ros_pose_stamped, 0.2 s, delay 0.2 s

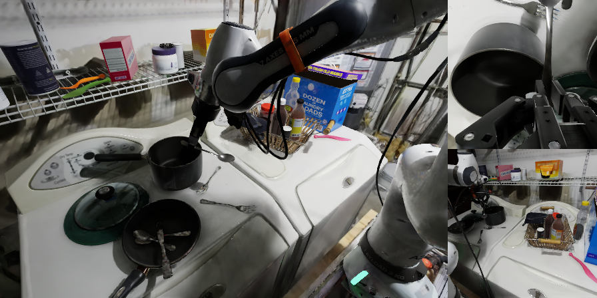R 501 266 183, 26 22 -94, -70 71 -2, 14. Camera 13 526 557, 64 -50 -58, -60 -80 3
pose: {position: {x: 0.5010, y: 0.2665, z: 0.1833}, orientation: {x: -0.377, y: 0.910, z: 0.055, w: 0.164}}
gripper: {position: 0.0143}

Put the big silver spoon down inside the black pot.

pose: {position: {x: 0.5660, y: 0.2946, z: 0.2106}, orientation: {x: -0.369, y: 0.895, z: 0.096, w: 0.233}}
gripper: {position: 0.0004}
